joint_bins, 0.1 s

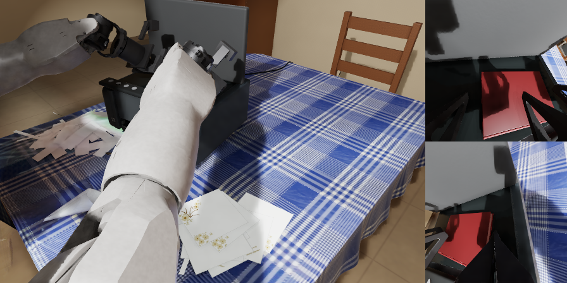R joints -34 -24 44 89 -86 -33 -32, 719 3 175, 66 47 -59, 20 -86 -47, 0. L joints 19 25 -23 -100 69 44 -40, 698 158 183, 76 -18 -62, -2 -97 25, 90. Camera 225 -521 504, 57 59 -57, 72 -70 0

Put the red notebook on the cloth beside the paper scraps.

129 128 129 127 129 130 129 0 128 128 127 129 127 127 129 253
